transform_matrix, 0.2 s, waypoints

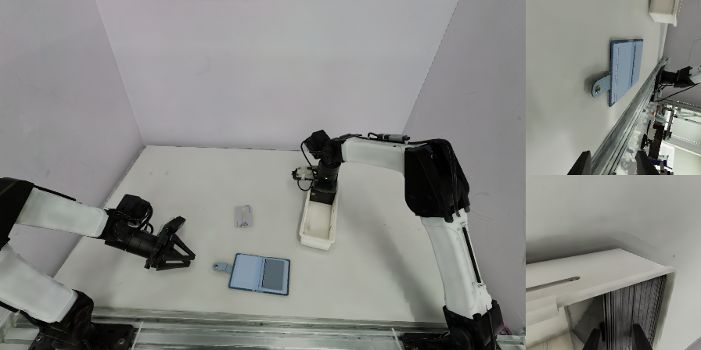R 475 -190 63, 41 -12 -90, 87 -23 43, 20. L 179 211 65, -6 -88 -47, -3 -47 88, 33. Camera -183 19 664, 76 0 -65, 2 -100 2
right matrix: 0.258 0.874 0.412 0.475 0.966 -0.228 -0.121 -0.190 -0.012 0.430 -0.903 0.063; gripper: 0.020
left matrix: 0.998 -0.025 -0.056 0.179 -0.061 -0.472 -0.879 0.211 -0.004 0.881 -0.473 0.065; gripper: 0.033

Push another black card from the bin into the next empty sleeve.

right matrix: 0.251 0.875 0.413 0.475 0.968 -0.223 -0.116 -0.190 -0.010 0.429 -0.903 0.067; gripper: 0.010
left matrix: 0.998 -0.027 -0.056 0.179 -0.062 -0.472 -0.879 0.211 -0.003 0.881 -0.473 0.065; gripper: 0.034
